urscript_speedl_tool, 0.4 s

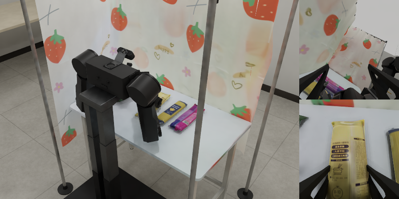R 39 1211 1725, 33 75 57, 85 2 -52, 74. L -41 981 1739, 79 -57 -25, -57 -50 -66, 99. Camera 1225, 0 56 83, 100 0 0

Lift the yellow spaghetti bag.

speedl(in_tool([0.028, -0.002, -0.028, 0.00, 0.01, 0.01]), a=5) # right
rq_move(169) # right
speedl(in_tool([0.000, 0.000, 0.000, 0.00, 0.00, 0.00]), a=5) # left
rq_move(0) # left
